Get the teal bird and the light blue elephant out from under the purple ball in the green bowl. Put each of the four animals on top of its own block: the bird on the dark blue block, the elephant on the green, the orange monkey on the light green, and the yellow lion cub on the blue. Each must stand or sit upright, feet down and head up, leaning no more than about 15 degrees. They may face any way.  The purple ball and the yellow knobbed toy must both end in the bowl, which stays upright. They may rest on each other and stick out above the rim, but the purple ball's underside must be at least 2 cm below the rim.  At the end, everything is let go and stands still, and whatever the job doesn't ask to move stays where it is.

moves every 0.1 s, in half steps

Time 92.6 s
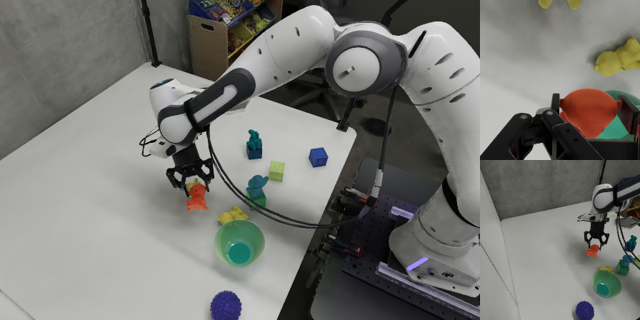C549 R469688381521593470597483515061e556569370

R596400544543532471490
R599418546543532471490
R596440546542530473490
R594454547542530473490
R567470532533522479490
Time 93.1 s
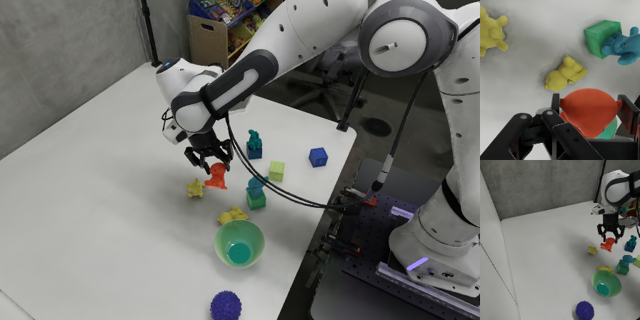C549 R486675390531594487594468491061e564553363

R565476533532522480490
R567478537536522478490
R552482530531518482490
R555482533532520480490
R560484540535522480490
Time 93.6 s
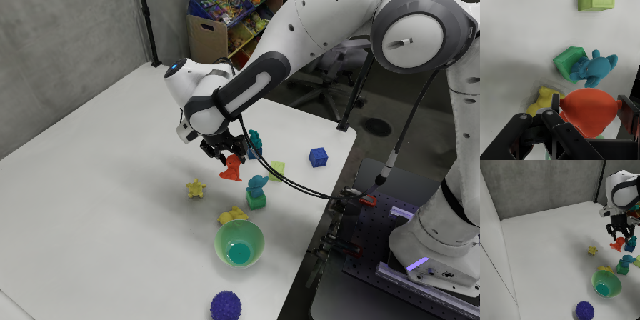C549 R498673397540592498588461473061e566549360

R547484533530518484490
R552488537533520483490
R559488541536522481490
R546488532531518482490
R551490536534520481490
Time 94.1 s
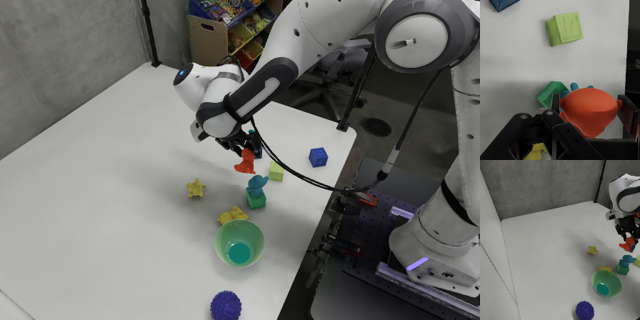C549 R510673405549587506579459455061e567547359

R555490541538522479490
R541490532533516483490
R545494537534518481490
R552496541538522479490
R537496534533516483490
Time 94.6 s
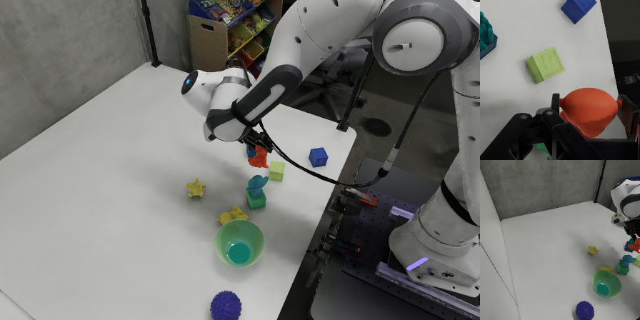C549 R522673412559580513568460438061e566548358

R540504538534518481490
R544512543538522479490
R549526549545526475490
R550540552546526473490
R544556550546526473490
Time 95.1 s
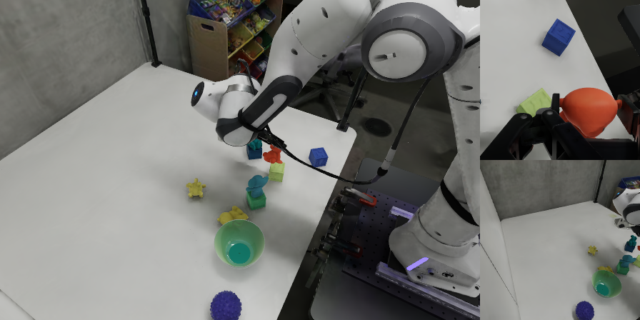C549 R535677418570569517552467421061e564551359

R531560547544522474490
R515552543539518478490e435584505
R494548534531510482490e441578502
R481542526523504487490
R475538517518502490490
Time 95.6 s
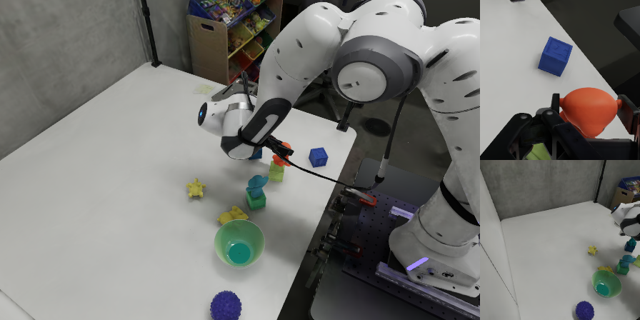C549 R542686423578560519541474412061e557560360

R474532514514502493490
R474528514513502494490
R474526514513500494490
R475526512513500494490
R473526511511500495490
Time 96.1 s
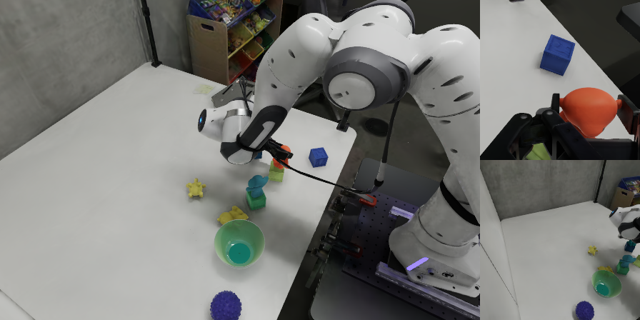C549 R543690424579558519539476411061e554564361

R473528511511500495490
R473524511511500495490
R475518510509500497490
R473514509509500497490
R473510509509500497490
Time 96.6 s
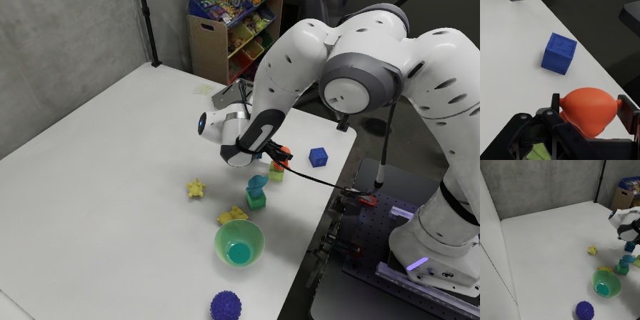C549 R543692424580557519539476411061e553566361

R471510507509500497490
R474510507509500497490
R475508505508498498490
R478506505507498497490
R485500505
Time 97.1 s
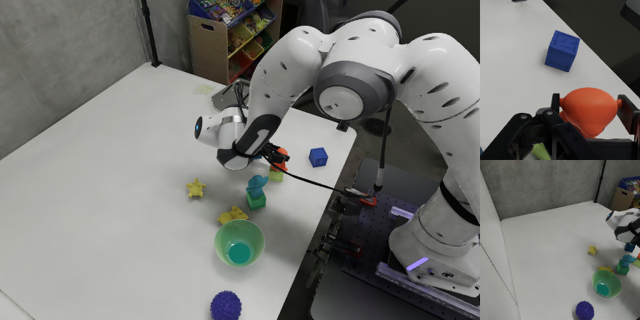C549 R540694424580556521538479410061e551569361

R491496506
R497494505
R501494503
R504496501
R506498499
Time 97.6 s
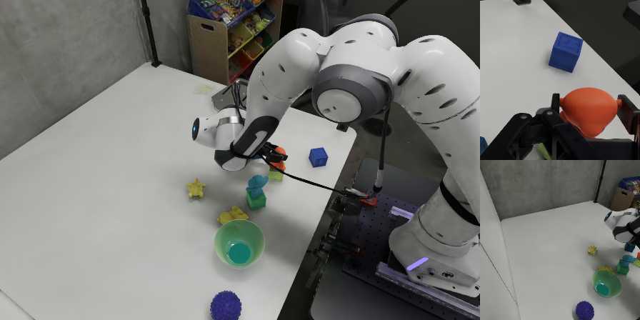C549 R539694425581555522539480410061e551570361

R506498499
R504498498
R504498498
R502498497
R502498497
R502498497
R502498497
R502498497
R502498497
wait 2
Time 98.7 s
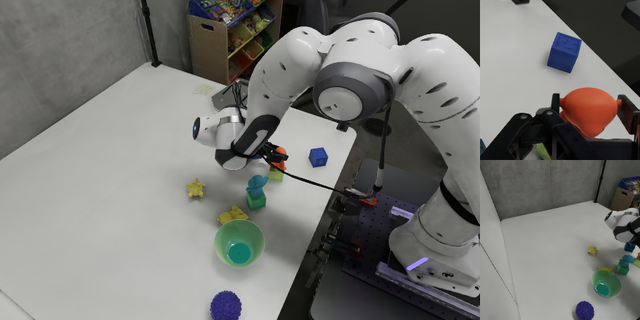C549 R539694425581555522538479410061e551570361

hold
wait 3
R495506504504500498490
R493510507506500494490
R493512507509500489490
R493516507513500484490
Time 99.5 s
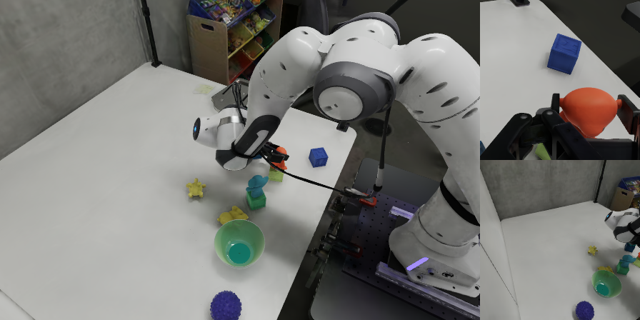C549 R540693425581554523538480410061e551570361

R491522506512500486490
R488526507509500489490
R488528507508500491490
R489522510507502493490
R489516510506502494490
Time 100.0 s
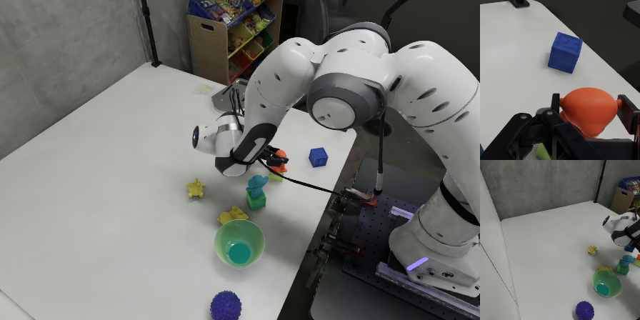C549 R540697425583551524538481409061e549574361

R489508510504502493490
R490506508504500493490
R490506508504500493490
R491506506503500495490
R491506506503500495490
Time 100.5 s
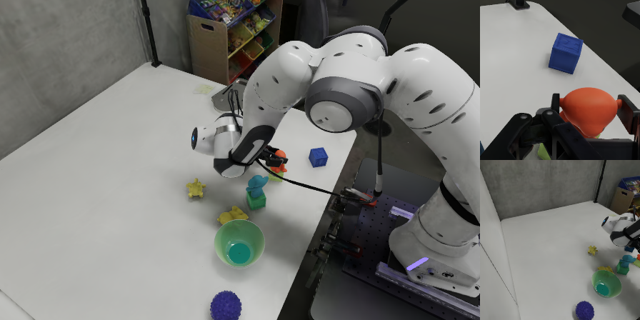C549 R539698425584549524537481409061e548576361

R491506506
R494504506
R500500500
R500500500500500500490
hold
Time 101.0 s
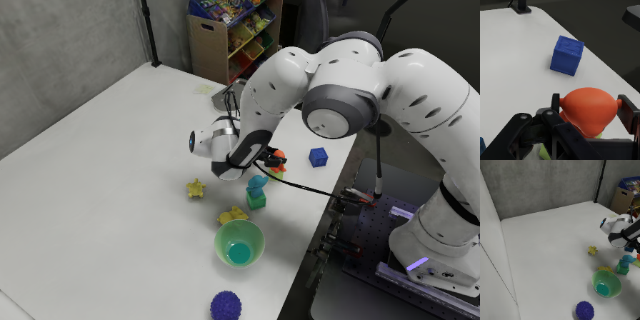C549 R539698425585547526537482409061e547578360

hold
hold
hold
hold
R502500497499502502527
R502500497499500502527
